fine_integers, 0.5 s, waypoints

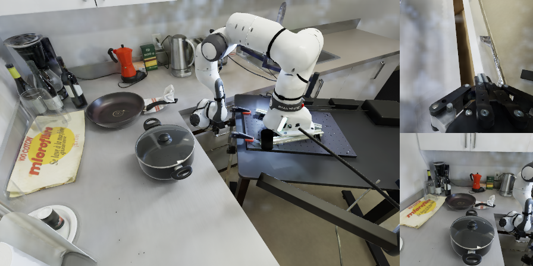R 255 -327 204, -44 -61 -66, -31 79 -52, 3. Camera 303 745 1136, 6 -73 -68, -100 -8 0
25542,-32694,20372,2126,-24529,8403,282

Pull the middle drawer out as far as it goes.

32320,-30224,21352,4490,-27185,10001,0
